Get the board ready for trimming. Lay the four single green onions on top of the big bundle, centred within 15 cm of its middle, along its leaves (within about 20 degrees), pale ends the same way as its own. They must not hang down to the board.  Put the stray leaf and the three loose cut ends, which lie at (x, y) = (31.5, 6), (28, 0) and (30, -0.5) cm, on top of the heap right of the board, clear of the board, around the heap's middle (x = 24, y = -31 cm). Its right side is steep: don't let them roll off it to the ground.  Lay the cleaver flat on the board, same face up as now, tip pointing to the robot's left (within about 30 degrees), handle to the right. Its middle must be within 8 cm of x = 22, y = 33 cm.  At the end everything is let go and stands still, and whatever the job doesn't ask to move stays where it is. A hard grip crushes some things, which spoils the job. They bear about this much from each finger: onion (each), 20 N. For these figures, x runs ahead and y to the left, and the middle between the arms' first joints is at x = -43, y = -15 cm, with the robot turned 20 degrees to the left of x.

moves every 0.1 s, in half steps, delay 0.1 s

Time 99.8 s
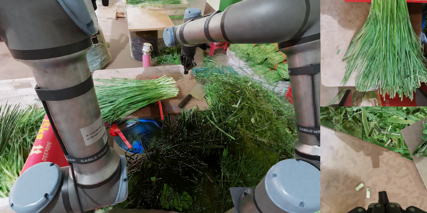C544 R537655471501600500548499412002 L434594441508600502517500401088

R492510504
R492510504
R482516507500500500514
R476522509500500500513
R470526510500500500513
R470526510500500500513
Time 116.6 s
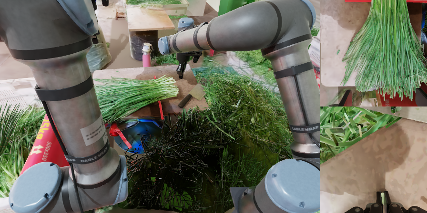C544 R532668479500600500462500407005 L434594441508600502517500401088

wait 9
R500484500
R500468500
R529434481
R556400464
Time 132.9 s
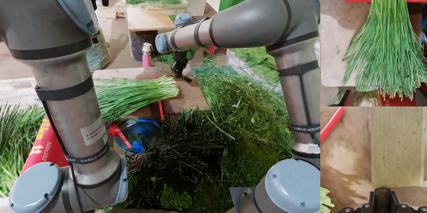C544 R527662473500600501566500575025 L434594441508600502517500401088

hold
R492500504500496500490
R470498517500488500490
R435496534500476500490
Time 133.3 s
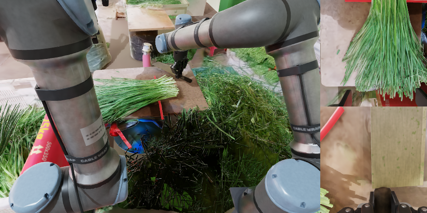C544 R527662473500600500566500575025 L434594441508600502517500401088

R396496550498462499490
R356496563498446499490
R324498569498434499490
R301500567500426500490
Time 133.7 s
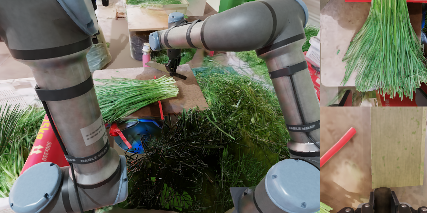C544 R516662479500600500554500584025 L434594441508600502517500401088

R291502557500422500490
R291504544500420500490
R300506528500422500490
R320508514500430500490
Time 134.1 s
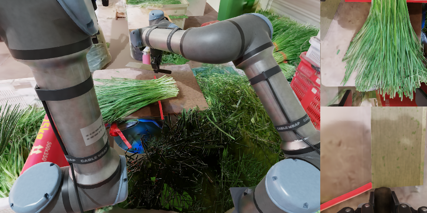C544 R492662487500600500526500597025 L434594441508600502517500401088

R350508504500440500490
R390506498500454500490
R429504495498470499490
R456502495498482499490
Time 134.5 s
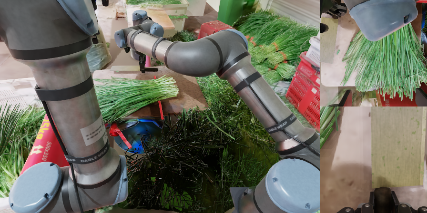C544 R474663489500600500500500600025 L434594441508600502517500401088

R476500495498492499490
R488500496
R492500497
R495500496
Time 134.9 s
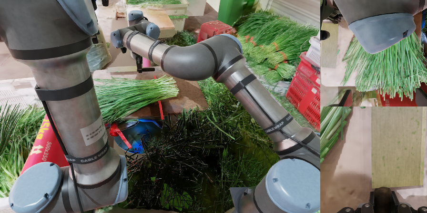C544 R470663489500600500495500600025 L434594441508600502517500401088

R497500498
hold
hold
R500506500
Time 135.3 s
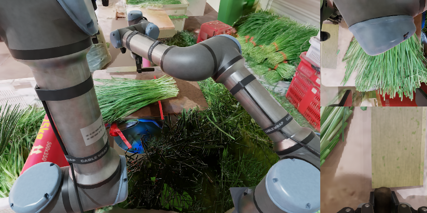C544 R470664488500600500494500600025 L434594441508600502517500401088

R500514500
R500520500
R500526500
R503522500
R503516500
R502510501
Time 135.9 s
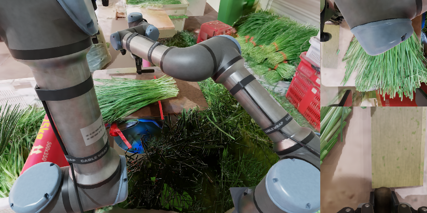C544 R470666488500600500494500600025 L434594441508600502517500401088

R502506501
R502502501502500501514
R502502501500500500513
R502470501500500500513
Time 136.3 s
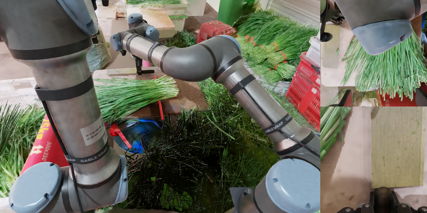C544 R470667488500600500494500600025 L434594441508600502517500401088

R502436501500500500513
R529400481500500500540
R559376461500500500540
R586362441500500500540
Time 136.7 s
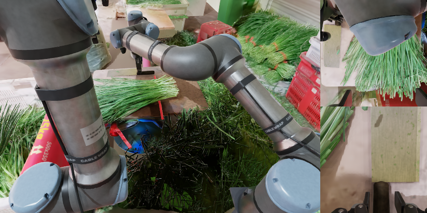C544 R470662488500600500494500600039 L434594441508600502517500401088

R575392449500500500540
R586388441502500501538
R564420458502500501523
R545444469500500500509
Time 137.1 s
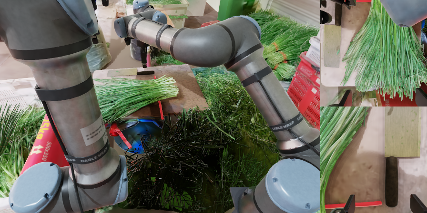C544 R479647481500600500494500600079 L434594441508600502517500401088

R529466481500500500509
R514482491
R508490496
R504494498
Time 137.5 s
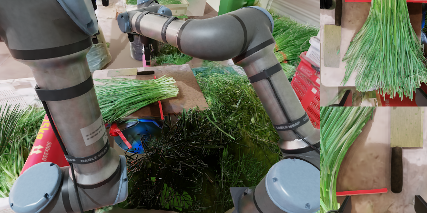C544 R484643478500600500495500600088 L434594441508600502517500401088

R503496500
hold
hold
hold
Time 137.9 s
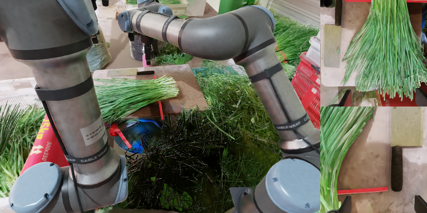C544 R484642478500600500494500600088 L434594441508600502517500401088

hold
hold
hold
hold
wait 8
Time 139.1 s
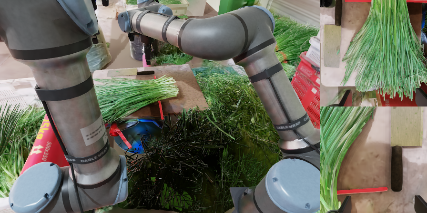C544 R484642478500600500494500600088 L434594441508600502517500401088

done
